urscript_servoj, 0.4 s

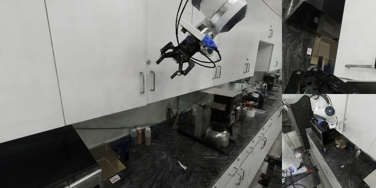R joints 0 -12 -2 -140 65 140 16, 548 83 646, 45 59 -67, 75 16 64, 88. Camera 147 513 685, 77 -59 -23, -61 -79 -2
servoj([0.0072, -0.2168, -0.0363, -2.4522, 1.1421, 2.4383, 0.2856])
rq_move(0)

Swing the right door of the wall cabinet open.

servoj([0.0162, -0.1714, -0.0204, -2.4206, 1.6506, 2.6398, 0.4801])
